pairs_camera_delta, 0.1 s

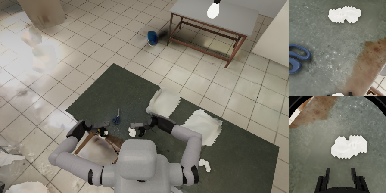R -49 314 1388, -43 50 75, -5 -85 53, 48. L -344 328 1420, 43 40 81, 19 83 -52, 40. Camera 1394, 0 -53 -85

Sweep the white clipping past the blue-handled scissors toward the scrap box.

R: position x=+11 y=+1 z=-11 rotation rx=+0.5 ry=+0.4 rz=+1.5 | L: position x=-16 y=+4 z=-3 rotation rx=+0.0 ry=+0.8 rz=+1.2 grip=-1
